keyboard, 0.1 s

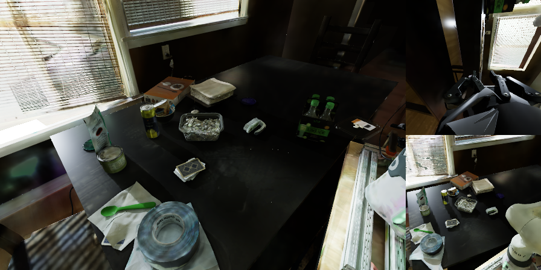R 789 514 678, -48 20 85, -10 -98 17, 46. Camera 530, -2 60 80, 100 3 0

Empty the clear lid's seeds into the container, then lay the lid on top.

-
